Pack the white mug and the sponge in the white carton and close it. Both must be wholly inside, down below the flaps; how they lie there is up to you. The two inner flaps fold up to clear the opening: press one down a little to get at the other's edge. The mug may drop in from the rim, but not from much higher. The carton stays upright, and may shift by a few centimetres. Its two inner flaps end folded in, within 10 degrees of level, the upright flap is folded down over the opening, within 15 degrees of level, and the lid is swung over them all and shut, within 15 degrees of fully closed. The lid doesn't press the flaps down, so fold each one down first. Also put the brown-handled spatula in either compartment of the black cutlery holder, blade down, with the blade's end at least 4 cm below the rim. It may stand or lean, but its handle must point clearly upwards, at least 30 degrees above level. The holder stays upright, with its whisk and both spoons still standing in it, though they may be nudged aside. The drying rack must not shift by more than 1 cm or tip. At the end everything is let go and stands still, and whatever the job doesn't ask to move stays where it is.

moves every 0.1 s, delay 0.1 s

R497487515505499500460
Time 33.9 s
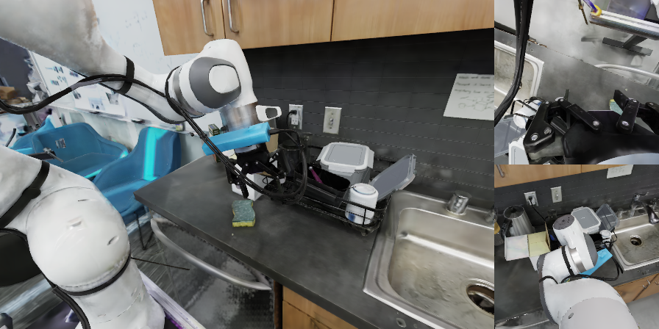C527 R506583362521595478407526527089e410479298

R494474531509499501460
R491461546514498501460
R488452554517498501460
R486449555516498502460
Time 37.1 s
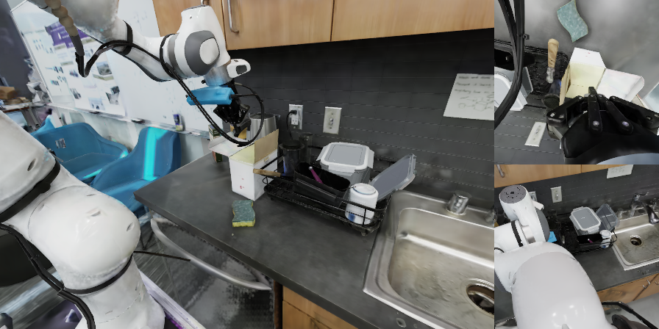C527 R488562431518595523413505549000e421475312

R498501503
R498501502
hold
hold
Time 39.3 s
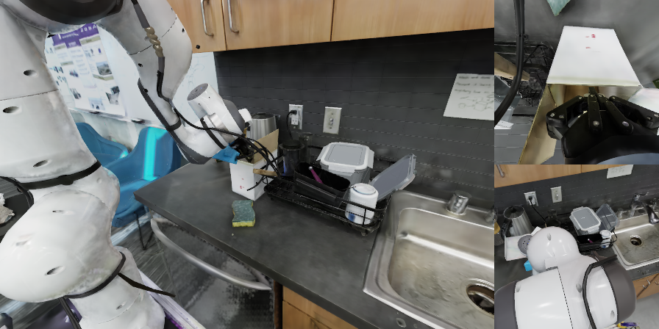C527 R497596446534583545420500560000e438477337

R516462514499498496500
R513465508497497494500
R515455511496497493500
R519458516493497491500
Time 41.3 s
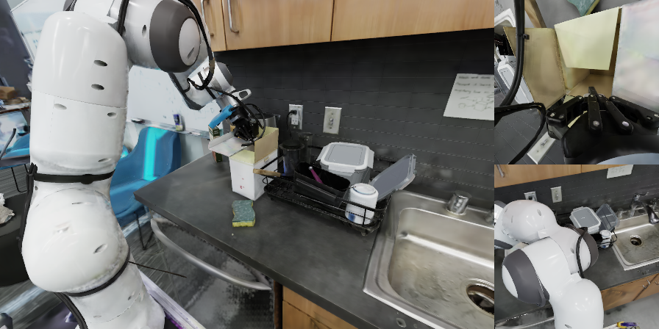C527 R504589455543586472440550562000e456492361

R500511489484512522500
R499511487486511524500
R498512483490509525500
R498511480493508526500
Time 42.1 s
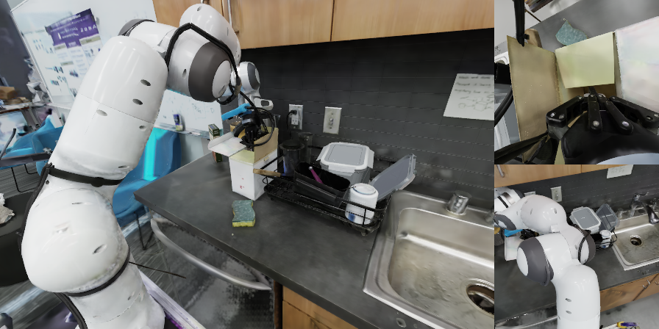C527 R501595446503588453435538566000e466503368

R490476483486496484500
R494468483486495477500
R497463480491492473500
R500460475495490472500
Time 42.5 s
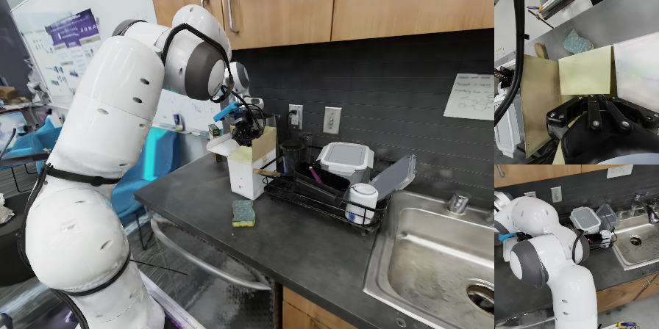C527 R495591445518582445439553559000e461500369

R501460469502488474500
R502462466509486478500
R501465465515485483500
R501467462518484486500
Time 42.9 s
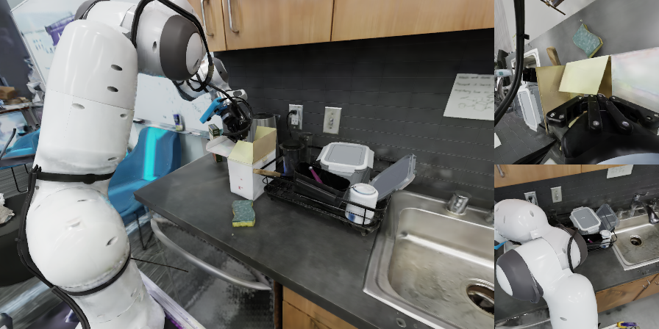C527 R492583443539580455442559556000e450490361

R498471457520488493500
R493475452520491501500
R488480448520494507500
R487483446519495510500
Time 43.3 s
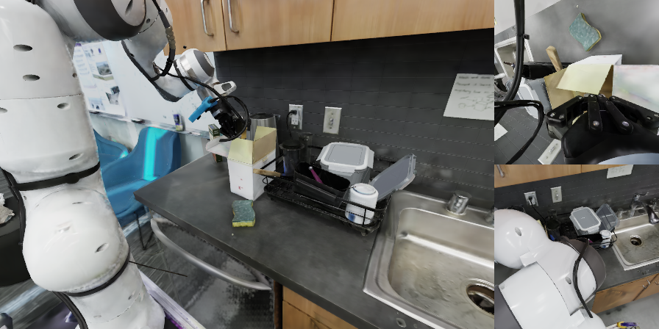C527 R488577438541589478436545563000e434479342

R487483449519497511500
R487483452519499512500
R492485464513499507500
R496470471511502507500
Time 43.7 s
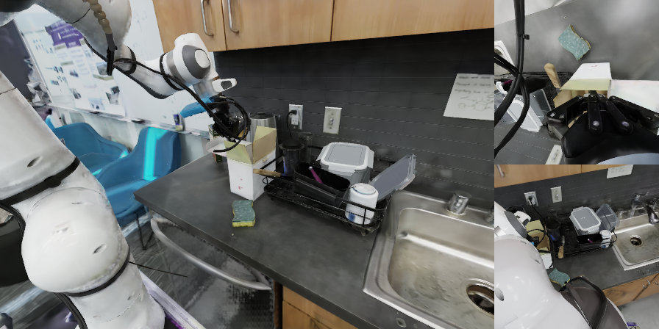C527 R483574427528596496432523570000e419475326

R498455478511506508500
R500461485509504507500
R501472486504501504500
R499485489
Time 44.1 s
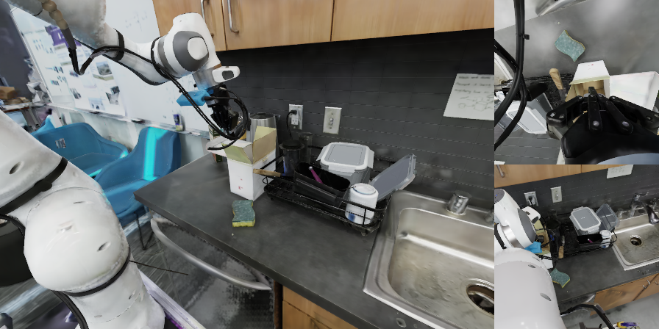C527 R484564424522597505436511576000e412476319

R497494491498498502500
R497498492498498502500
R498498492498498501500
R500497493
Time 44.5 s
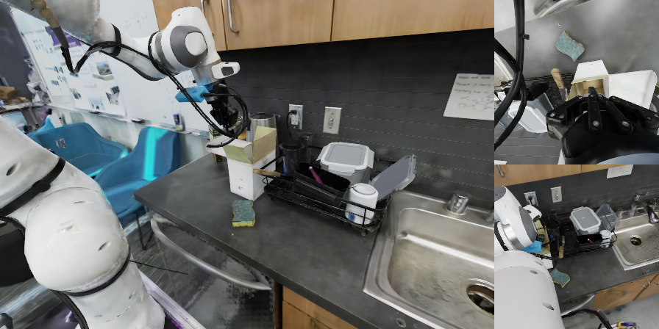C527 R483563423521598505436510576000e411476317

R500496495
R500497496
R499498498
hold
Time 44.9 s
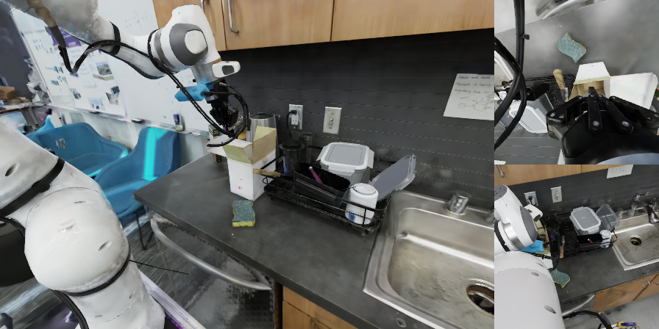C527 R483562422521598504435511575000e411476316

hold
hold
hold
hold
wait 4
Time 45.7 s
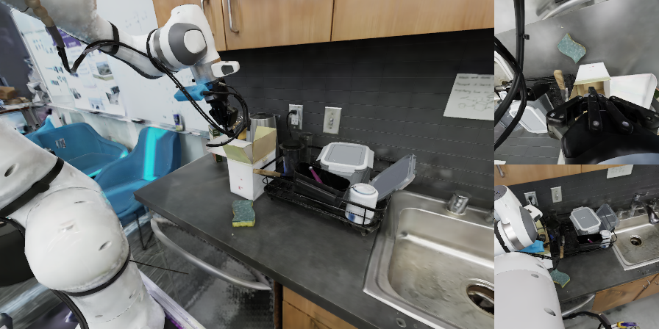C527 R483563422521598504434511575000e410476316

hold
R514500494502506503540
R527500487504512505540
R534500484504514505540
R540501482504516506540
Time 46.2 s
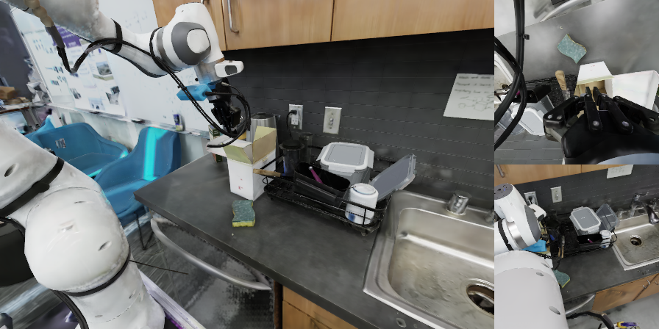C527 R488562419518598505440507580022e411476316

R540502483504517506540
R541502484505518507540
R544502484505519507540
R546502485505519507534
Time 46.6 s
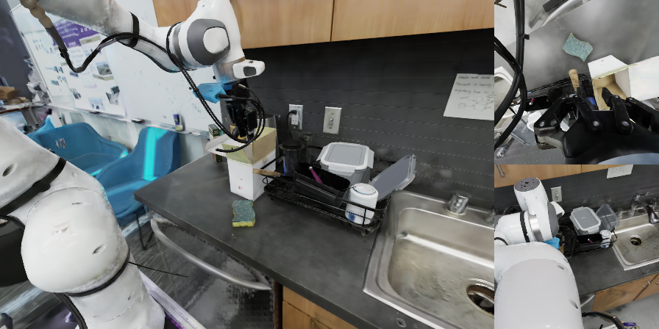C527 R499563412512599507453499588058e413476317

R548502486504520507524
R547502488504519507516
R548504488503520507506
R549505487503520507500
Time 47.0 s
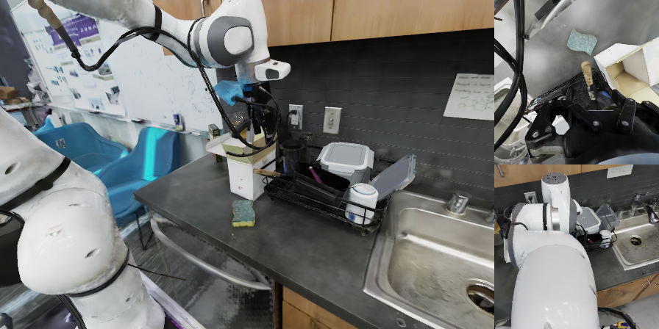C527 R511563405508599511469492595082e418475319

R548506487502520507500
R548507486501520507500
R549507486501520508500
R547508486500519508500
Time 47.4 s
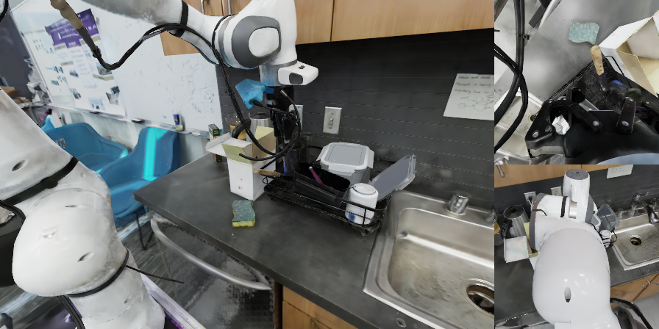C527 R524565399504599513487488598082e425475322

R548509485500519508500
R549510485500520508500
R548510486500520508500
R548511485500520509500
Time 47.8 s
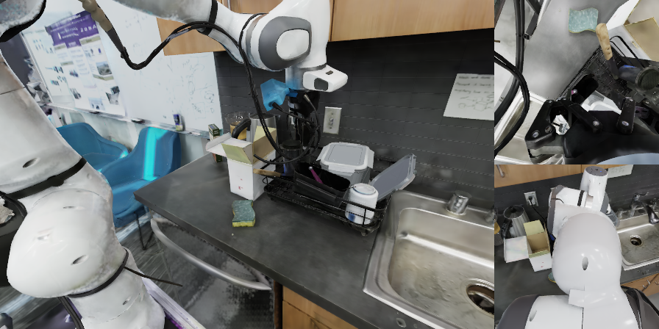C527 R537567393501599514505486599082e434475325

R549512485499520509500
R549513485499519509500
R549514485499519509500
R550515485500520509500
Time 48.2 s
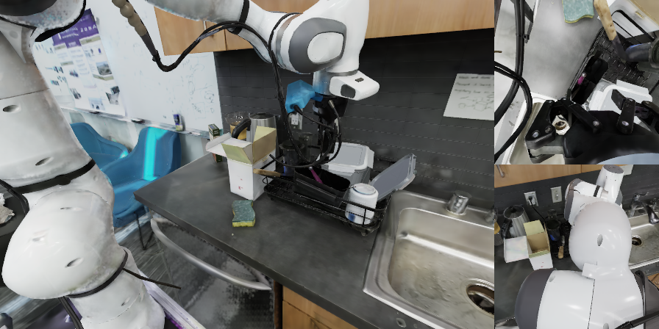C527 R549570387497599515523486596082e444477328

R548516485500520509500
R547516485500519509500
R544515486499518508500
R540514488499516508500
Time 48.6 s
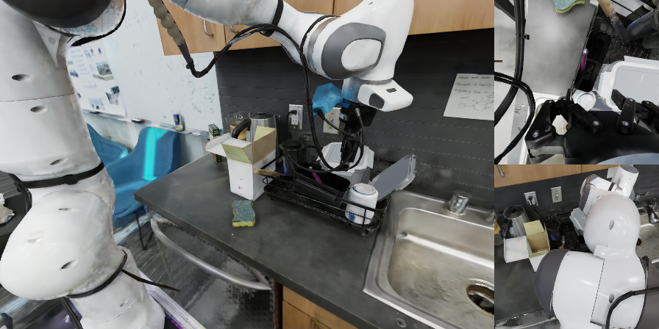C527 R561573382493598518540487590082e454480331

R534512491499514507500
R526510494499511506500
R522509495499509505500
R519508496499508505500
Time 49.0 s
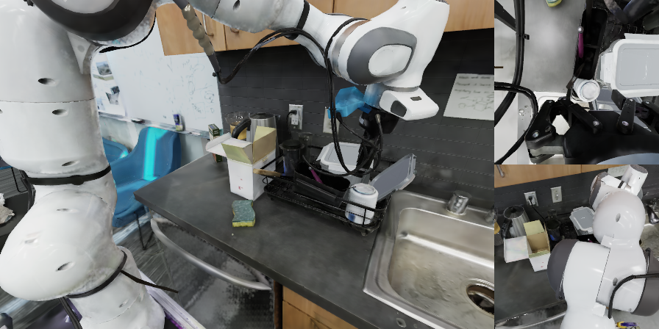C527 R568576379491598519550488586082e461483332

R517507496499508504500
R516507496499508504500
R515507495499507504500
R514508495499507504500
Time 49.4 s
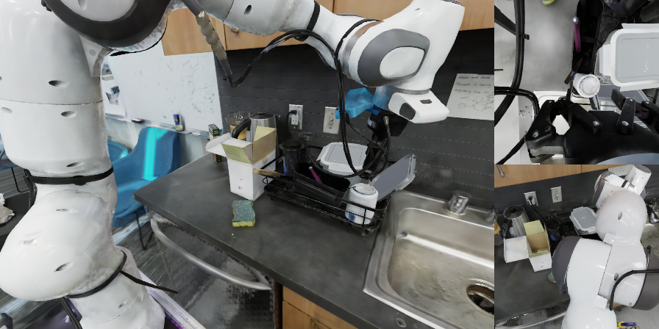C527 R571577377490598520554488583082e464485333

R514508495499507504500
R512507496499506504500
R509506498499505504500
R507506499498504503500
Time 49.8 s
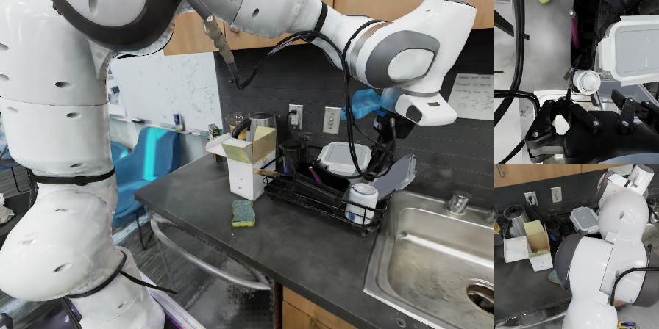C527 R574577376490597520557489582082e466486333

R506505500498503503500
R505505500498503503500
R505505500498503503500
R505505499499502502500
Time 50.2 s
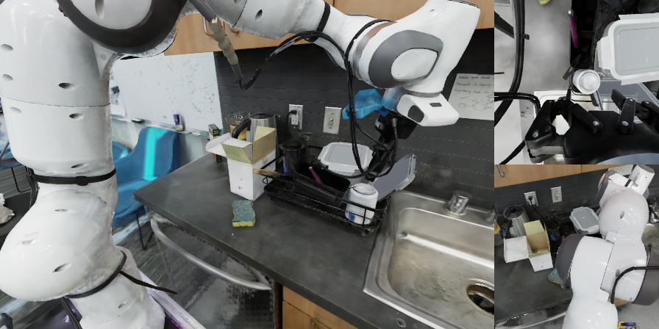C527 R574578377488597520558490581082e467487333

R504504499
R502503498
hold
hold
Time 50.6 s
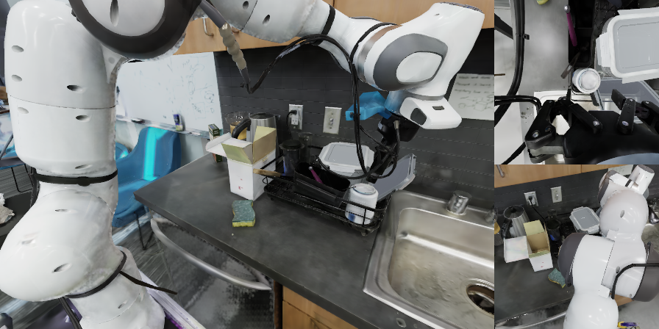C527 R575579376487597520559491580082e469488334

R499498499
R498498500
R498499499
R498499499
R498499499
R498499499
R498499499
R498499499
R500512503498500502500
R502524506497500505500
R501534508496500506500
R503538509496500505500
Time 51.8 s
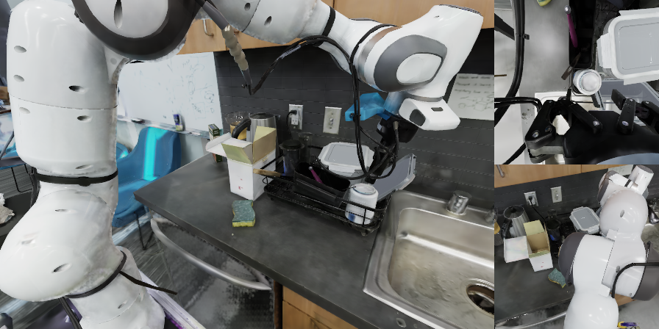C527 R574582377484597519559494580082e471489335

R505533508497500504500
R506528507497500502500
R506522506
R506518506
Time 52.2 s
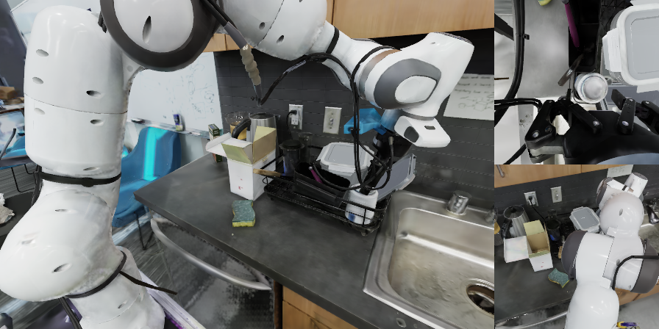C527 R573591378480597516559499581082e474492336

R506516506
R507515506
R506516505498501498500
R505517505
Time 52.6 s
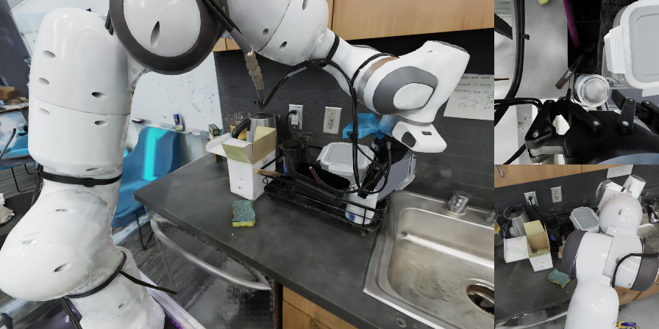C527 R572593379479596516559500581082e475493337

R505517505
R505514504
R505511503
R505509502
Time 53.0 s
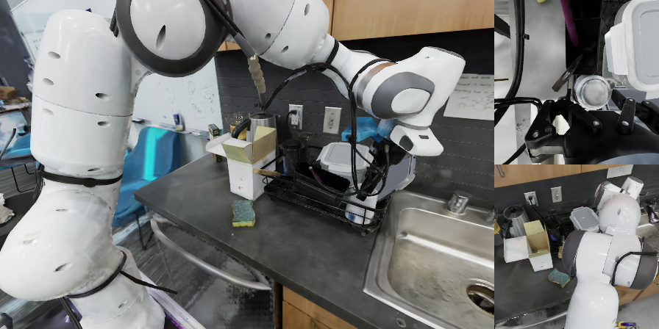C527 R572595379479597515559500581082e476494338

R505508502
R505508502
R504507502
R503506501499500499460
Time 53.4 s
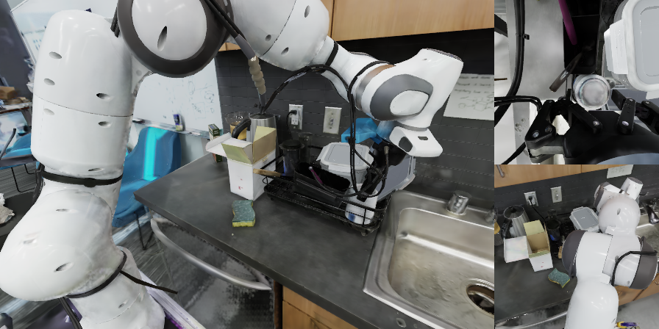C527 R573597380480597515559500580082e476494338

R502503500499500500460
R501501499500500500460
R501500499500500500460
R501500499500500500460
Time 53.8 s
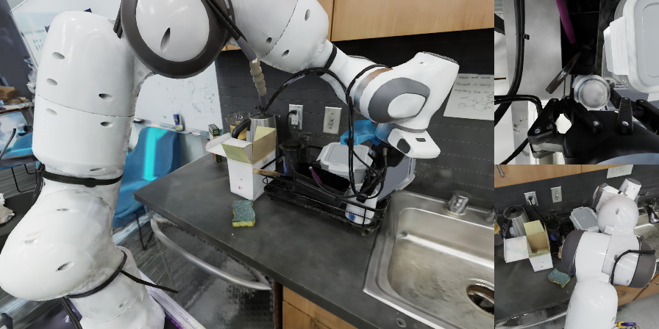C527 R573597380481597514559500581072e476494338

R501500499500500500460
hold
hold
hold
R500480497501500500490
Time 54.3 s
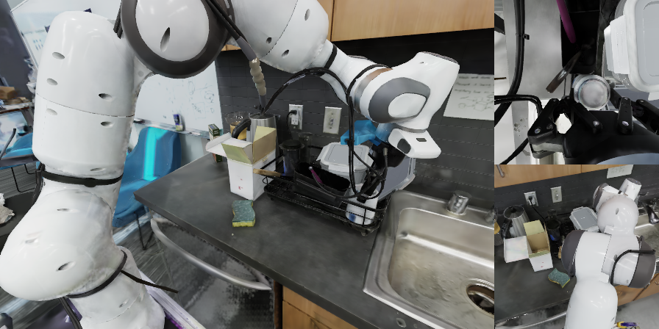C527 R574597380481597514559500580072e476494338

R500460495502500499490
R498439494504500498490
R493422494506500497490
R488412495507500497490
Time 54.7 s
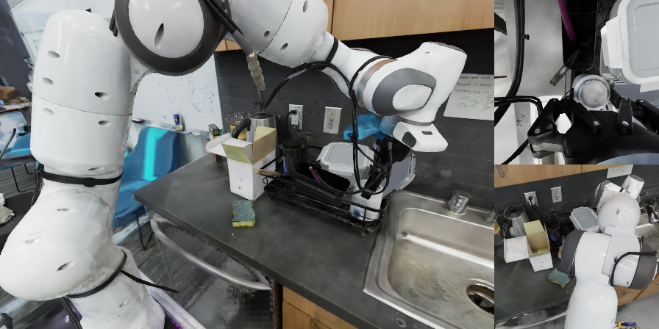C527 R576589378484598515560498580072e473492337

R484410496509500496490
R472416501510499496490
R462423505512499495490
R451442510512497495490
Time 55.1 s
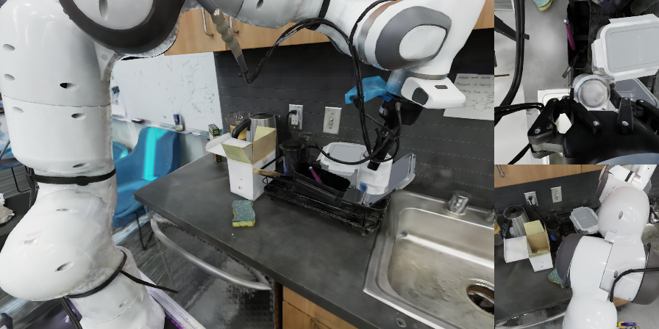C527 R574565377490597521561489579072e464485332

R442459514512496495490
R440472517511495495490
R440478521511495494490
R441480522511495493490
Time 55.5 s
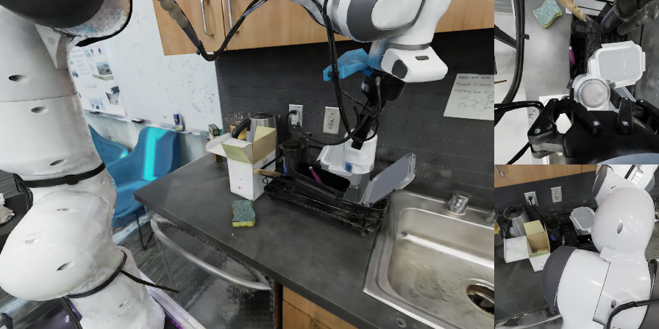C527 R561555380494596529559480578072e450479328

R445481521510495493490
R446479522510496493490
R447478524509496493490
R449479524509497493490
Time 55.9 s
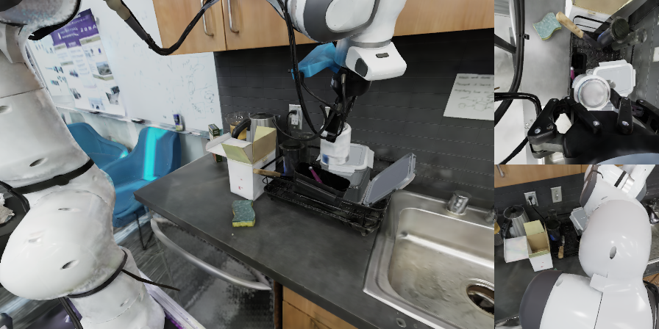C527 R548551386497594535556472578072e437475323

R450479526508498494490
R451479528507499495490
R454479528506500495490
R454479530506500496490
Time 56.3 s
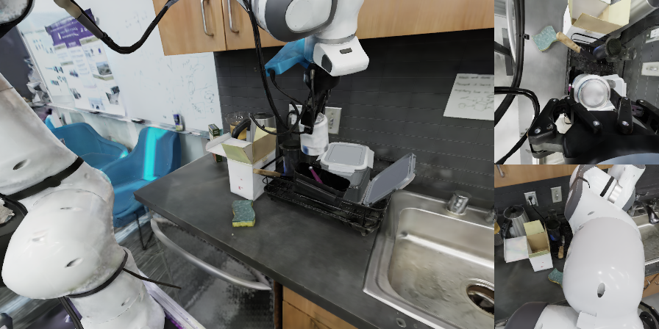C527 R536547394501592539552466578072e426475320

R455479531505501496490
R456480530505501497490
R457482532505502497490
R458485534504502497490
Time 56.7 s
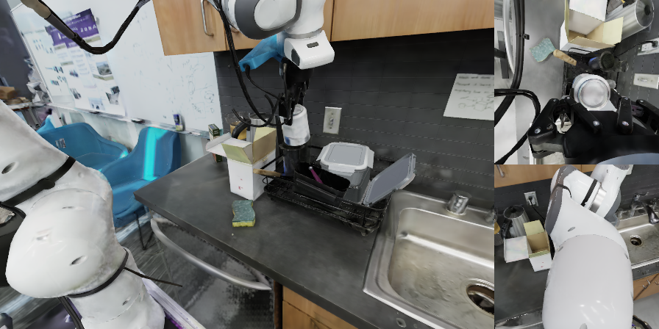C527 R525543402503591541551463578072e418475317

R460487534504502497490
R461490537504502496490
R462492538504502496490
R463494538503501496490
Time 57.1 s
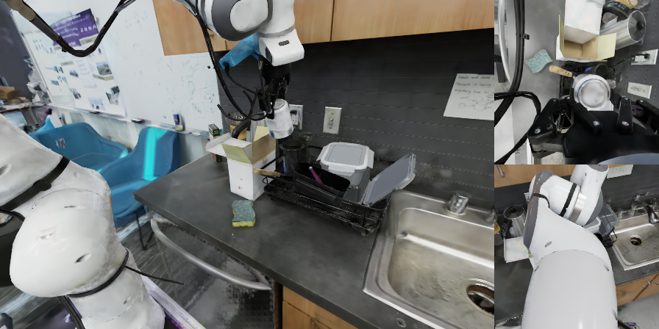C527 R515542413506590543551461577072e413476316

R464496538503501497490
R465496539503502497490
R467497539503502497490
R469497536502502497490
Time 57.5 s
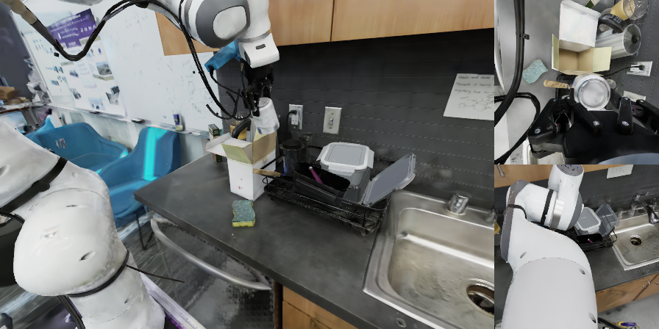C527 R506543424509590543550459576072e411476316

R472497531502502497490
R477497526502502497490
R482497521502501497490
R486497517
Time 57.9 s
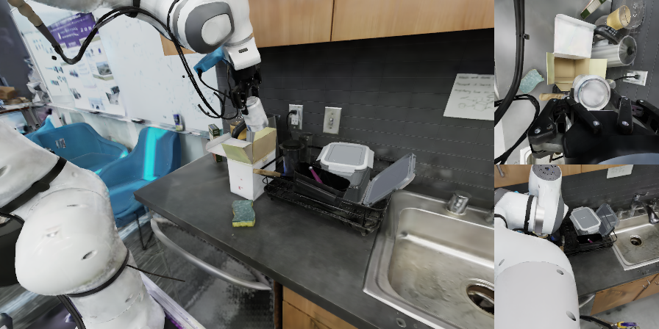C527 R499543433511589544550457575072e410476317

R489497514
R491497512
R492497511
R493497511500501498490
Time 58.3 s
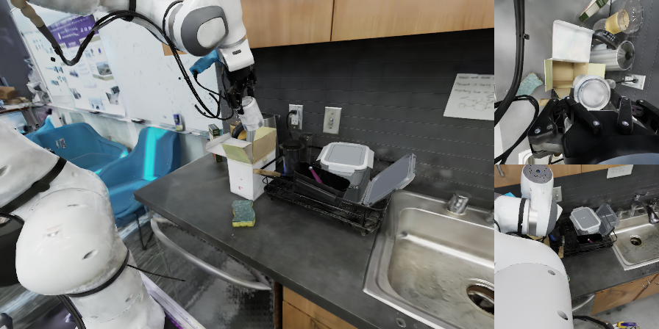C527 R496544436511589544550457575072e409476318

R493496511
R493496512
R495495510
R497495508
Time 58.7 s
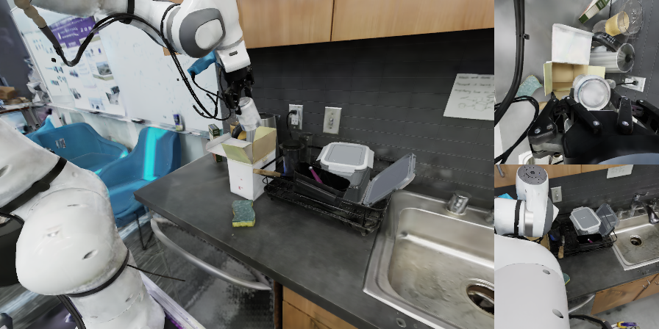C527 R494544438512589544550457575072e409476318

R499494506
R500494505
R500493505
R500493505
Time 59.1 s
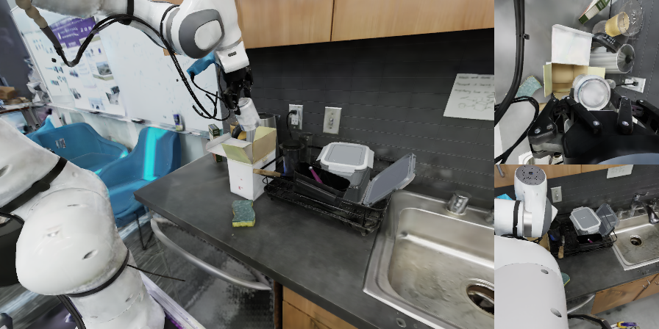C527 R494544438512589544550456575072e409476318

R499494504
R500495503
R501497501
R502499499
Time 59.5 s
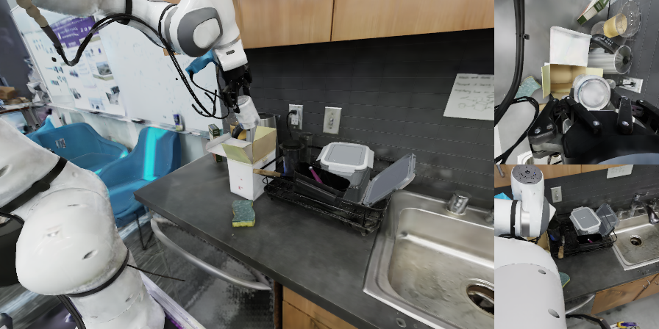C527 R493543440513589544549456575072e409476318

R502500498
R501500498
hold
hold
